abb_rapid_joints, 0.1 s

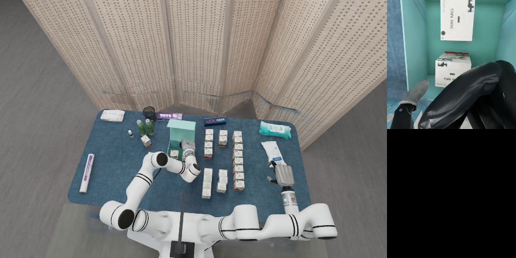R joints 5 -56 -5 -94 91 -92 188, 301 -421 262, 36 58 -73, 89 0 45, 56, tips -23 90 129, -32 141 135, -30 88 80, -45 93 66, -61 88 57. L joints -103 -108 -16 -67 -41 74 82, 439 32 105, -11 8 -99, 99 1 -11, 65, tips -3 79 137, 11 138 145, 18 90 83, 33 90 74, 51 91 69. Camera -86 -44 1317, 50 4 -86, 7 -100 0
T_ROB_R: MoveAbsJ [5.0,-56.1,-4.8,-94.2,91.3,-91.8,188.2], vmax, fine, tool0;
T_ROB_R: g_MoveTo 55.7;
T_ROB_R: Set_thumb [-22.6,90.0,129.4];
T_ROB_R: Set_index [-31.5,140.9,135.4];
T_ROB_R: Set_middle [-29.7,87.6,79.5];
T_ROB_R: Set_ring [-45.5,92.7,66.1];
T_ROB_R: Set_little [-60.6,87.8,57.2];
T_ROB_L: MoveAbsJ [-103.1,-108.0,-16.4,-66.6,-41.2,73.7,82.1], vmax, fine, tool0;
T_ROB_L: g_MoveTo 64.6;
T_ROB_L: Set_thumb [-3.4,79.2,136.8];
T_ROB_L: Set_index [10.6,138.4,144.8];
T_ROB_L: Set_middle [18.1,90.1,83.3];
T_ROB_L: Set_ring [33.0,89.8,73.7];
T_ROB_L: Set_little [51.2,90.9,69.2];

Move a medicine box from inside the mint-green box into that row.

T_ROB_R: g_MoveTo 55.9;
T_ROB_R: Set_thumb [-22.5,90.1,129.3];
T_ROB_R: Set_index [-31.5,140.8,135.4];
T_ROB_L: MoveAbsJ [-101.9,-112.7,-15.0,-61.0,-39.3,71.4,81.5], vmax, fine, tool0;
T_ROB_L: g_MoveTo 70.9;
T_ROB_L: Set_thumb [-3.5,79.8,136.4];
T_ROB_L: Set_index [10.6,138.1,144.8];
